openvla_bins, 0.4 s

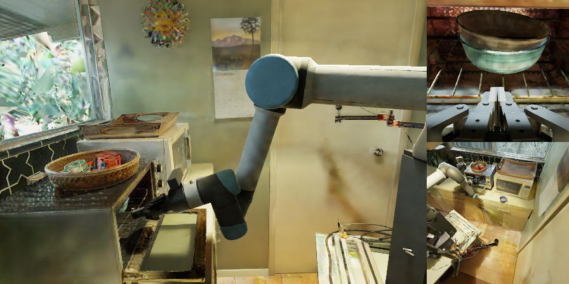R -218 209 706, -94 34 8, 1 -21 98, 1. Camera 496, -4 -98 -21

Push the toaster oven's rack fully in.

135 128 127 128 128 128 1
